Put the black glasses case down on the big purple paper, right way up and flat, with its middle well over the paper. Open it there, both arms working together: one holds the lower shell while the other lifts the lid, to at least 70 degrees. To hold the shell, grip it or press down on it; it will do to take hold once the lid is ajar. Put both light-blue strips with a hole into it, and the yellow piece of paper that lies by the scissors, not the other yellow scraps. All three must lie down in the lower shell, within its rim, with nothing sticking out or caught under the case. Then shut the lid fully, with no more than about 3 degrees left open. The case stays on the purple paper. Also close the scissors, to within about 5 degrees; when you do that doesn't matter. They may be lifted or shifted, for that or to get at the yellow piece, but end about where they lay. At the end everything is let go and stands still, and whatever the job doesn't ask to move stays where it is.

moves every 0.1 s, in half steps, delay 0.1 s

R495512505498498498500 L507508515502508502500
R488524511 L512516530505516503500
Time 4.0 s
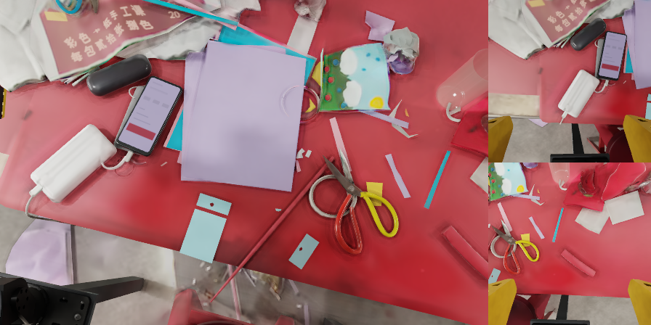C575 R605608259509589546598501480093 L413611301510591541598498480093

R472544514493492497500 L521536543503526505500
R462556514491490496500 L531554551499532506500
R458558513491490496494 L537564554497536507493
R457554511493490495494 L540562555499536504493
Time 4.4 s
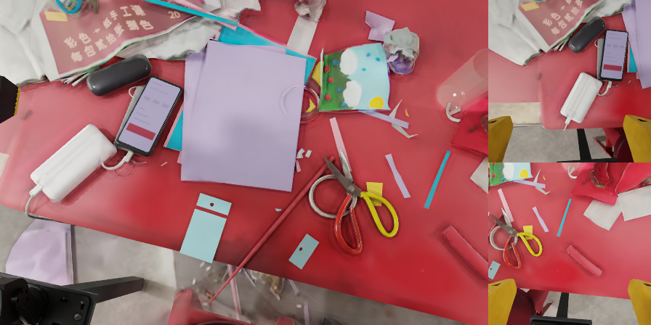C575 R600617261504592539599501487092 L415617305511592539596500471092

R460554512495492495494 L539560553501538504494
R458554513495492495500 L539558553501538504500
R458556513493492495500 L543560553498538502495
R458554515493490495500 L543562553498538502500
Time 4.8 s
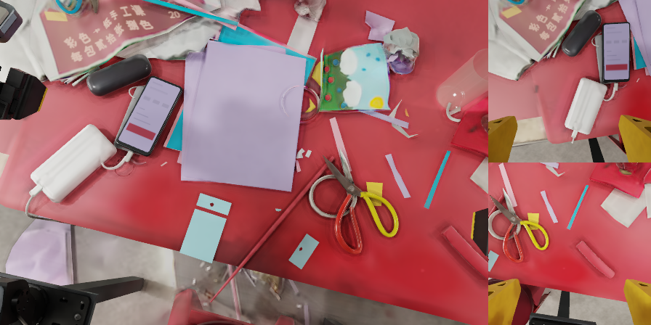C575 R591628262502595532600500496086 L419627313513593534590503456084

R458558517491490496495 L544564548496538501495
R458566517489490496495 L544566546496538501500
R456572517487490496494 L546564546496540501500
R456574515487490496500 L546566544496540501500
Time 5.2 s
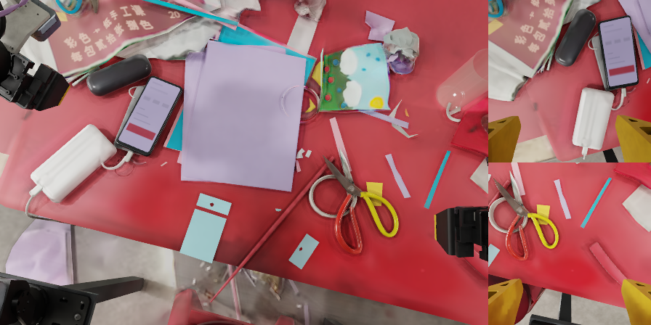C575 R583637263500596527600499505081 L423637320515595529582505443079

R456572515487490496500 L546564544496540501495
R456572515487490496500 L546562544496538499495
R456572515485490497495 L546558546496538499494
R456572513485490497495 L547552550498540498500
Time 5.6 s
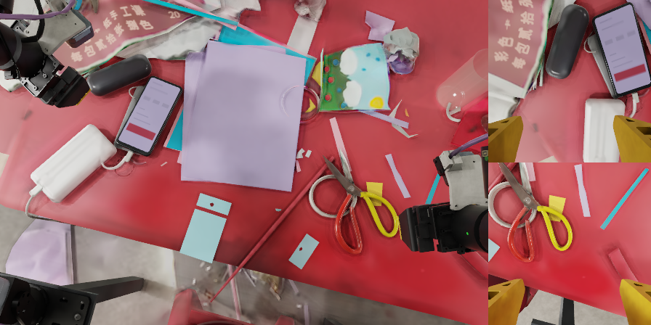C575 R575649265498598519599499514077 L428649326515597521572504430074

R455574511485490497491 L547546552500540498491
R458570506485490497493 L546544548500538498493
R470552504489492496500 L537530533500530498500
R476544501489494496500 L534528528497526496500
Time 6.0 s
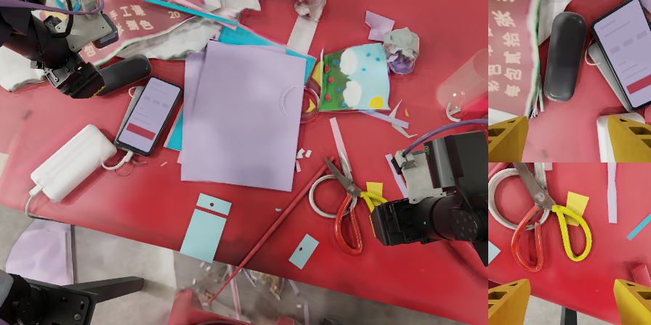C575 R567659267498599511598500521068 L432658333516597516560503420065

R479540498491496496500 L533522524497522496500
R481542496489496496500 L532522526497520496500
R482540493489496496500 L532526516495518497500
R490532492489498496500 L527520511495516495500
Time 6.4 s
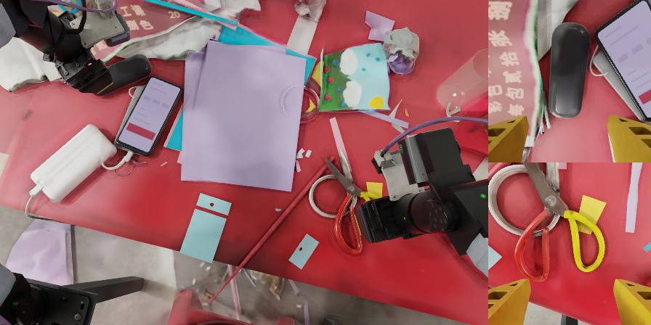C575 R563664268498600508597500525068 L434662338516598514553504415065

R492528489489498496500 L524514509495514495500
R491526487489498496500 L524512509497512495500
R491526487489498496500 L524514509495510495500
R489526488489498496500 L526516505495510495500
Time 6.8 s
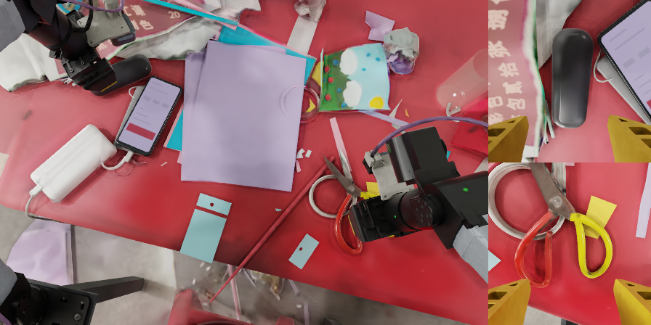C575 R562667268498600506596500527068 L435664340516598513550504413065

R492526489489498496500 L526518507495510495500
R494522489491498498500 L523514504495510495500
R496514491493500497500 L523510504495508495500
R498510490493500497500 L521506502495508495500
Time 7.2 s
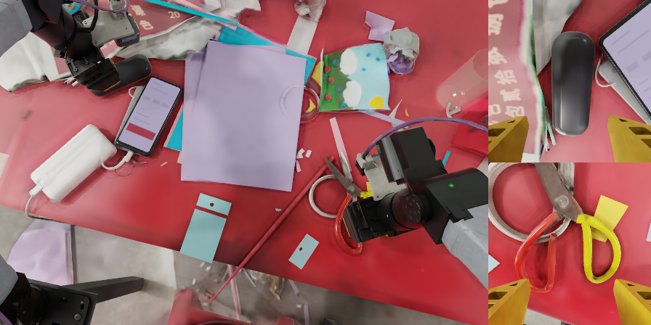C575 R560670268499600504596500529068 L436666341516598512548503412065

R500510488493500497500 L520504498495508495500
R500510488493500497500 L519504494495506495500
R500510488493502497500 L519506492495506495500
R500508488493502497500 L517506493495506495500
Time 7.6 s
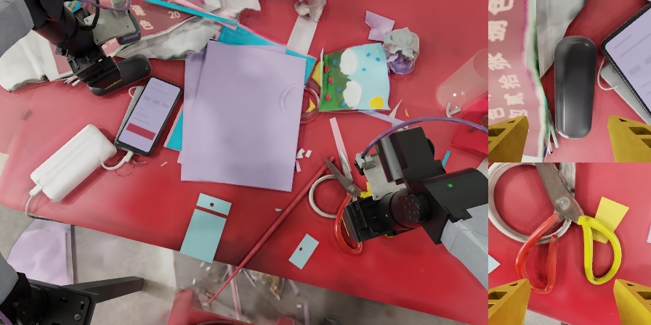C575 R560670268499600504596500529068 L437666342516598513547504412065

R502506491 L511504494495504495500
R503504493 L504502497
R505502493 L499500496
R503500493 L497500495
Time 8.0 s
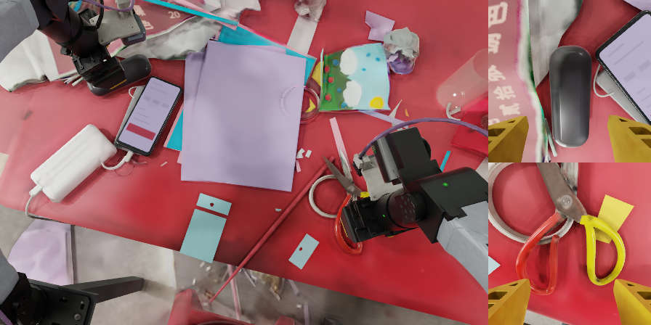C575 R559671268499600502596500528068 L439667342519597512545502411065

R503500493 L495500493
R503500493 L495500493
R503500493 L495500495
R503500493 L495500497
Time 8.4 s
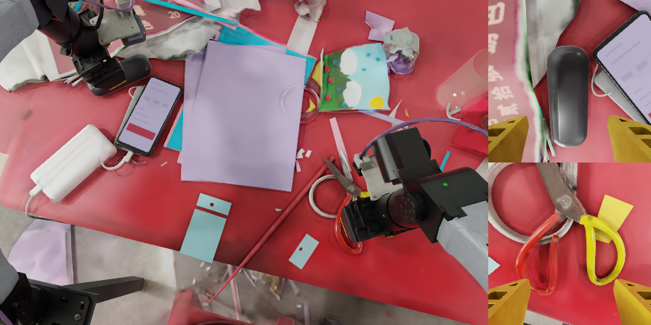C575 R560671268499600502596500528068 L440667342519598511545501410065

R503500493
R501500496
hold
hold
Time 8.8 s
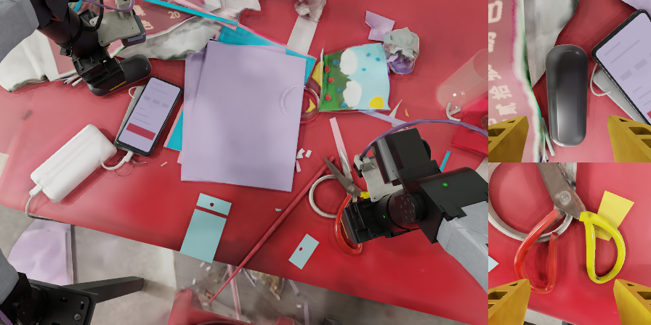C575 R560671267500600501596500528068 L439667341519598510545501410065

hold
hold
R501518506502496502500 L491506508506498501495
R500538510504494501500 L483512516514496499495
R502554508504494501500 L473532506510492500495
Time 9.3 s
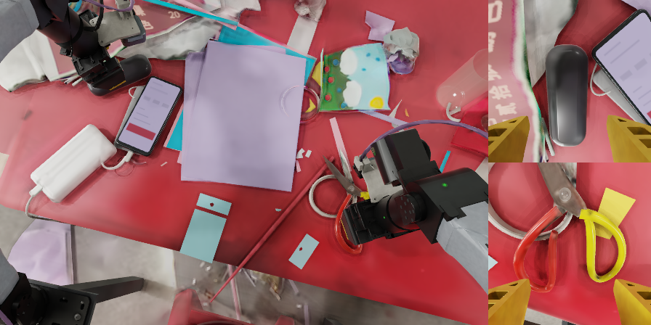C575 R560672266500600500596500528068 L439668341519598510545500410062

R500556512504496501500 L467538500510488500500
R498538519509496502500 L474514511514490499500
R497524525511496504500 L489498518518486500500
R495518526511496504500 L500496512516480501500
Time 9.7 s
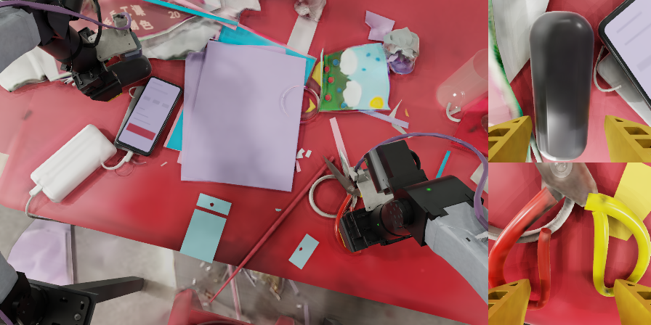C575 R561680264501600497596500529068 L435676338518598508547498412059

R495512526509496504500 L503500504515476501500
R495510524509496502500 L500498502513474502500
R496504521509496502500 L503488505515478501500
R496502521509496502495 L506484509515482501500
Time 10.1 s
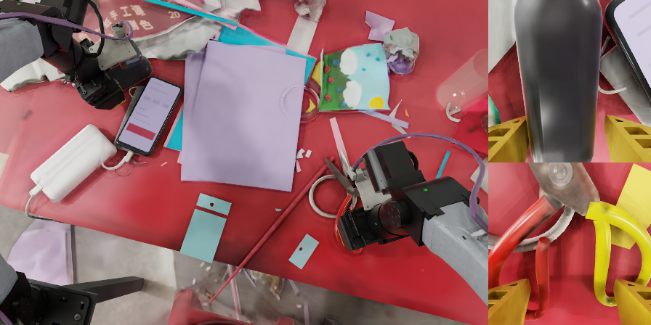C575 R561681265501600498596500529068 L435681335518598507555496417059

R496502519509496502495 L506482511515486501500
R496502519509496502492 L504484509515488501500
R497502517507496503492 L504488507513488502500
R498504511504498501492 L505490503511490502500
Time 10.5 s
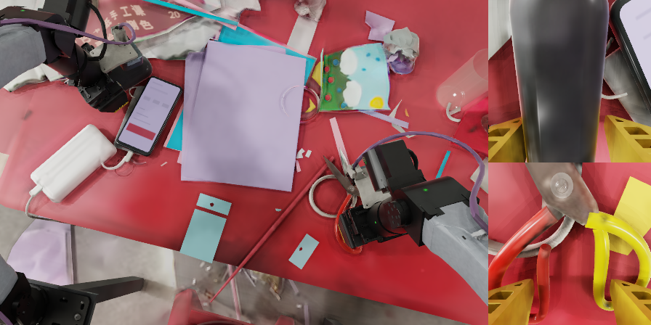C575 R560681266500600500596500530059 L435682335518598509559496420059

R499502506502498502492 L504492499509492502500
R500502502500500500492 L504492499507494505500
R502502500500500500492 L502492500507496505500
R500502498498500500492 L502492500507496503500
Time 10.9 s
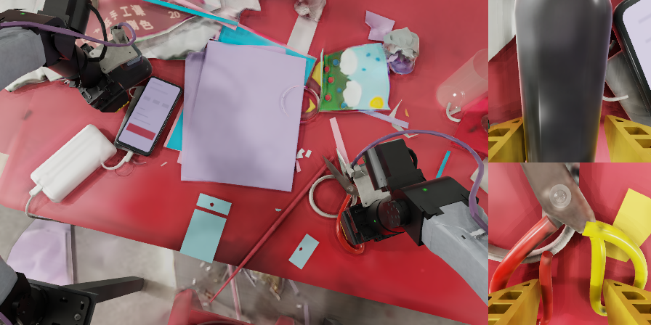C575 R560682267500600501595500531048 L435682335518598510561497421059

R500502498498500500492 L502492500507496503500
R500502498498500500492 L502492500507498503500
R500500500500500500492 L502492500507498503500
R500498500500500502492 L502492502507498503500
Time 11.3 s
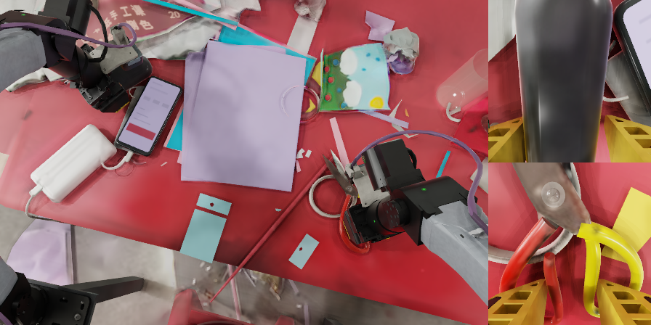C575 R560682267500600501595500531037 L435682335517598511562498421059

R498498500500500502492 L503490504
R498498500500500502492 L501490504
R498498500500500502492 L499490506
R498498500500500502492 L498492509
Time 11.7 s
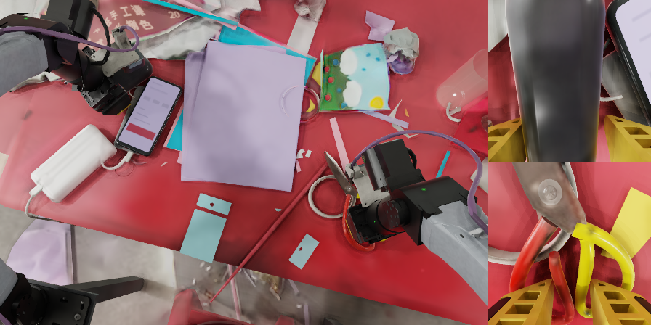C575 R560682267500600501595500531025 L436682334516598512562499422059

R498498500500500500492 L498492509
R498500500500500500495 L500494508
R498498500500500500495 L499494506
R500498500500502500506 L499496506
